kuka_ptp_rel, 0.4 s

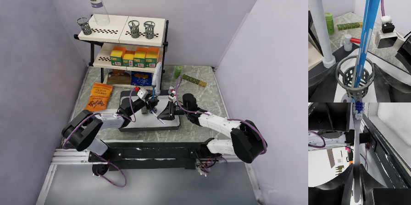R joints 30 74 30 19 -49 67, 183 -23 169, 11 96 -27, 6 -28 -96, 12. L joints -39 88 29 63 16 -7, 304 3 187, 58 -81 8, -81 -57 11, 57. Camera -131 33 864, 51 -3 -86, -3 -100 2

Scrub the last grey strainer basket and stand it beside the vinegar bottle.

R: PTP_REL {A1 0.00, A2 -10.30, A3 -4.19, A4 -5.58, A5 -0.04, A6 0.15}
R: GRIP(0.0)
L: PTP_REL {A1 0.00, A2 0.00, A3 0.00, A4 0.06, A5 0.00, A6 -0.08}
L: GRIP(44.8)
